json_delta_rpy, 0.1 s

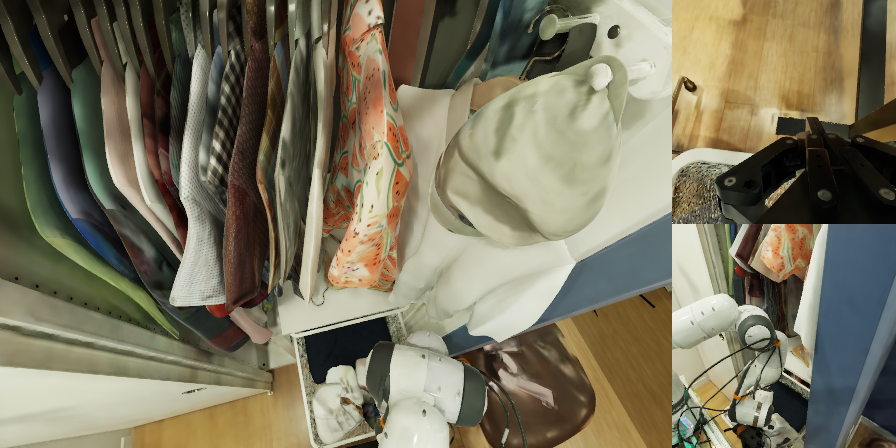R 128 -196 -267, -56 -20 -81, -18 98 -11, 0. Camera 298 13 1036, 47 -10 -88, -20 -98 1

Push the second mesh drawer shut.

{"arm": {"position": {"x": 8.9, "y": 2.1, "z": -0.2}, "rotation": {"roll": -1.0, "pitch": -1.0, "yaw": 0.8}}}
